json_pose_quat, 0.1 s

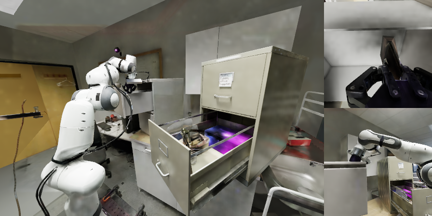R 590 328 548, 13 39 -91, -93 38 3, 21. Camera -86 -495 639, 81 54 -24, 54 -84 -5
{"arm": {"position": [0.590, 0.328, 0.548], "rotation": [0.166, -0.543, 0.813, 0.129], "gripper": 0.021}}

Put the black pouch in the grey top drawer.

{"arm": {"position": [0.592, 0.324, 0.522], "rotation": [0.134, -0.542, 0.824, 0.095], "gripper": 0.000}}
